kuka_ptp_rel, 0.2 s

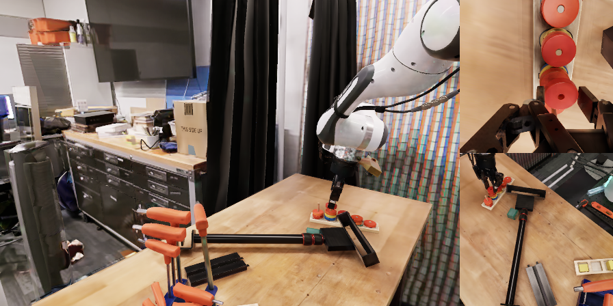R joints -33 23 -7 -114 20 140 -75, 502 -379 72, 16 7 -99, -36 93 1, 35. Camera 153 463 475, 68 -69 -25, -72 -70 -2

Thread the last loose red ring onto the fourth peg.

PTP_REL {A1 -0.17, A2 0.16, A3 0.11, A4 -0.24, A5 0.12, A6 0.41, A7 -0.20}
GRIP(0.2)
